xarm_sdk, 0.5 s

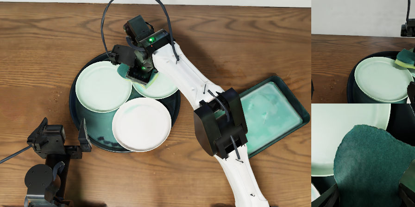R 443 76 71, 16 28 -95, 96 -27 8, 53. L 242 250 175, 99 1 -14, 1 -100 2, 95. Camera 29 16 901, 35 0 -94, 2 -100 1
right.set_servo_cartesian([443.3, 76.1, 71.3, 175.3, -18.0, 75.8])
right.set_gripper_position(471)
left.set_servo_cartesian([242.3, 250.5, 174.6, 172.7, -81.7, 7.9])
left.set_gripper_position(846)

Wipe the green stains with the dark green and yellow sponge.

right.set_servo_cartesian([445.2, 36.9, 80.8, 173.5, -15.9, 89.2])
right.set_gripper_position(108)
left.set_servo_cartesian([242.4, 250.4, 174.8, 172.7, -81.7, 7.9])
